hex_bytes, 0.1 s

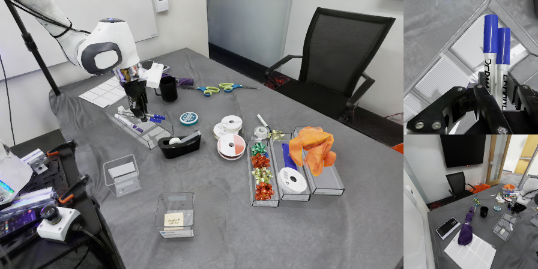R -253 516 712, 4 100 1, -2 1 -100, 29. Camera 620, -4 66 75, 100 7 0

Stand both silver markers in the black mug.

8487767927FB8C8803FF8
